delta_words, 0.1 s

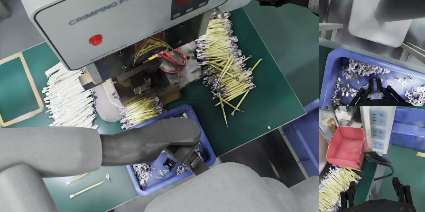R 275 917 521, -62 56 55, 66 0 75, 72. L 52 1047 96, 7 100 -6, -68 1 -73, 6. Camera 1061, 0 98 22, 100 0 0

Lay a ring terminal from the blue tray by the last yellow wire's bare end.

R open 1 L left 1 up 22 near 1 tipaway 0 close 6
